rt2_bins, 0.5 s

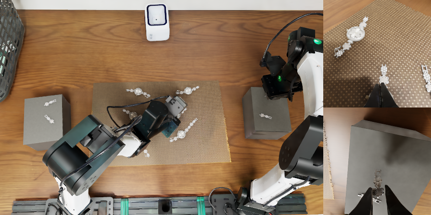R 314 -336 147, -1 0 -100, 18 -98 0, 11. L 306 -55 35, 54 -62 -57, -75 -66 0, 1. Camera -8 32 903, 36 -4 -93, -3 -100 3

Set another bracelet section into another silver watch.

0 146 172 127 125 130 72 235 126 130 123 128 128 128 252
